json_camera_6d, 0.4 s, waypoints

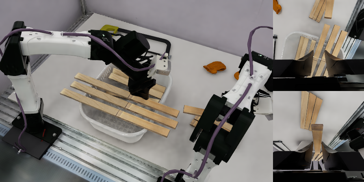R 288 80 876, 1 62 78, -23 76 -61, 28. L 39 -3 904, 66 50 56, -10 80 -59, 42. Camera 904, 0 -63 -78
{"right": {"position": [0.288, 0.080, 0.876], "rotation": [0.973, 0.174, -0.150, -0.229, 0.762, -0.606], "gripper": 0.028}, "left": {"position": [0.039, -0.003, 0.904], "rotation": [0.742, -0.332, -0.582, -0.102, 0.803, -0.588], "gripper": 0.042}}

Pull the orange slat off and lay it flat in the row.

{"right": {"position": [0.309, 0.160, 0.935], "rotation": [0.866, 0.361, -0.345, -0.481, 0.787, -0.385], "gripper": 0.014}, "left": {"position": [-0.087, -0.040, 0.952], "rotation": [0.702, -0.195, -0.685, -0.297, 0.794, -0.530], "gripper": 0.042}}
